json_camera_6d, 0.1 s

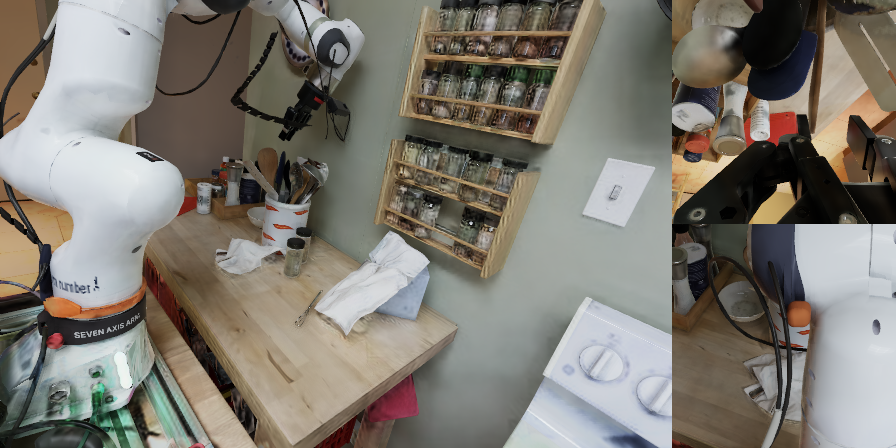R -150 -265 987, -59 72 36, -29 23 -93, 33. Camera 495, 18 -92 -36
{"arm": {"position": [-0.150, -0.265, 0.987], "rotation": [0.757, 0.650, -0.071, -0.287, 0.233, -0.929], "gripper": 0.033}}

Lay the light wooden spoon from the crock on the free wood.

{"arm": {"position": [-0.161, -0.258, 0.991], "rotation": [0.752, 0.654, -0.083, -0.301, 0.229, -0.926], "gripper": 0.034}}
